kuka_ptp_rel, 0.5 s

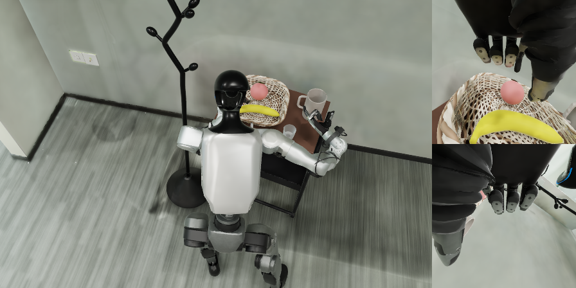R joints 33 -59 -41 10 -90 71 -74, 167 -371 908, 87 -41 26, -42 -91 -3, 88, tips -26 -53 133, -33 -165 124, -3 -86 83, 11 -91 81, 23 -97 75. L joints -75 -3 -38 -21 82 52 -44, 285 -104 862, 11 -76 -64, 98 -3 20, 50, tips 0 70 138, 0 136 139, 9 90 84, 21 92 80, 32 98 73. Camera -760 99 2098, 55 -4 -83, -7 -100 0

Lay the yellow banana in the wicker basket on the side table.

R: GRIP(90.8)
L: PTP_REL {A1 0.04, A2 0.29, A3 0.13, A4 -0.46, A5 -0.43, A6 -0.20, A7 0.11}
L: GRIP(54.2)
